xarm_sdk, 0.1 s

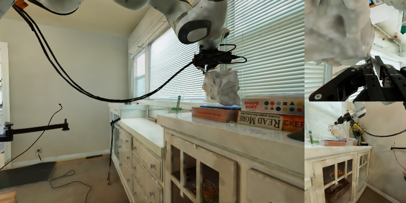R 865 -24 242, 67 52 -53, -62 79 -1, 12. Camera 187 -447 114, 62 78 -3, 78 -62 -1
arm.set_servo_cartesian([864.6, -23.9, 242.3, -179.3, 57.7, -141.3])
arm.set_gripper_position(113)

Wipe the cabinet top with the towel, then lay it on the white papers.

arm.set_servo_cartesian([830.6, -93.2, 301.5, -179.8, 55.4, -148.5])
arm.set_gripper_position(0)
